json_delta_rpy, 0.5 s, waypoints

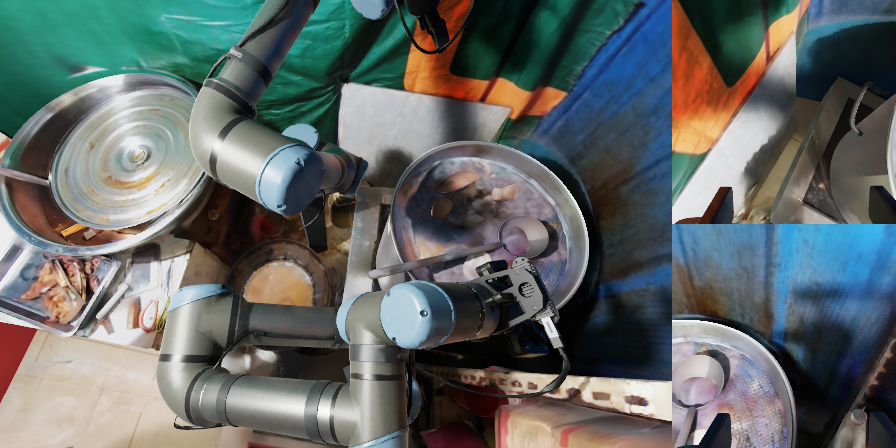R 256 -256 1177, 81 -17 -57, -14 -99 10, 88. L 383 385 1154, 44 -5 -90, 0 -100 6, 88. Camera -84 -218 1749, 12 34 -93, 94 -33 0

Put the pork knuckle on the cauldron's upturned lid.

{"left": {"position": {"x": 33.3, "y": -146.2, "z": -112.5}, "rotation": {"roll": -7.5, "pitch": 15.9, "yaw": 8.1}}}
